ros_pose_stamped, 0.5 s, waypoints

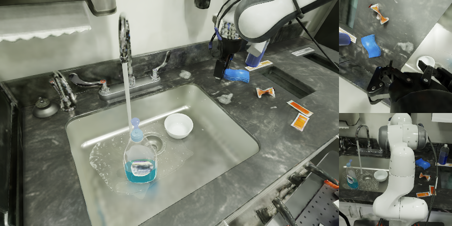R 601 0 92, 2 -17 -98, -42 89 -16, 89. Camera 257 530 467, 54 -46 -71, -58 -81 8
pose: {position: {x: 0.6008, y: 0.0001, z: 0.0918}, orientation: {x: 0.215, y: -0.973, z: 0.086, w: 0.010}}
gripper: {position: 0.0886}

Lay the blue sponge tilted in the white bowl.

pose: {position: {x: 0.6427, y: -0.1377, z: 0.0915}, orientation: {x: 0.304, y: -0.949, z: 0.037, w: 0.070}}
gripper: {position: 0.0881}
